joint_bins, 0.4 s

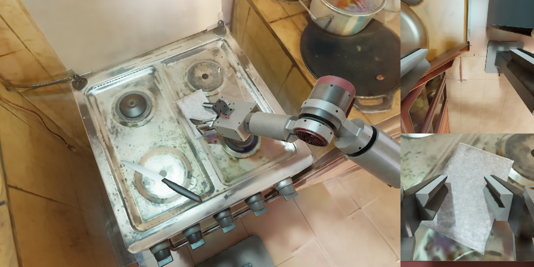R joints 141 -95 -108 -62 6 65 11, 565 -47 24, 65 29 -70, 43 -90 2, 43. L joints 36 47 -64 -113 -79 129 -69, 317 465 129, -1 -1 -100, 3 -100 1, 83. Camera 272 96 680, 34 -16 -93, -43 -90 0

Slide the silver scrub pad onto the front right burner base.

126 134 123 117 124 140 139 129 128 128 128 128 128 128 128 255
